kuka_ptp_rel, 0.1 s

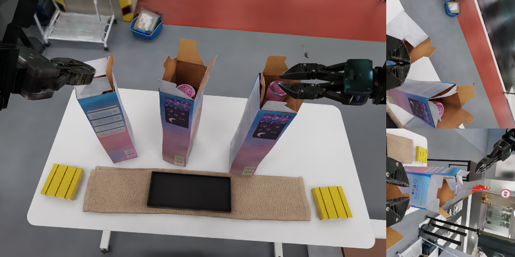R joints 62 -109 -70 -85 -77 3 62, 542 -228 494, 27 91 -32, 96 -24 14, 17. L joints -128 61 -89 -101 122 67 20, 534 194 514, 65 -38 -67, -55 -83 -7, 0. Camera 156 2 937, 50 -5 -86, -1 -100 5

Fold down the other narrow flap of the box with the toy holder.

R: GRIP(17.8)
L: PTP_REL {A1 0.53, A2 0.89, A3 -1.44, A4 -3.09, A5 3.74, A6 -3.07, A7 4.95}
